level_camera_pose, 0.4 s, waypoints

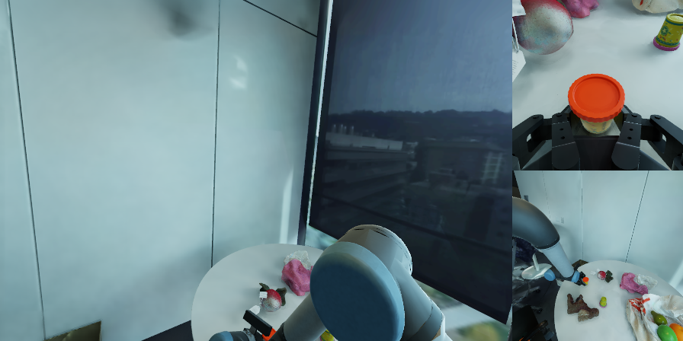R 90 686 621, 51 59 63, 77 0 -63, 39. Camera 707, 1 14 99, 100 -7 0
R523672405551559563577500437039

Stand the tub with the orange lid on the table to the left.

R522672405551559563578500437070
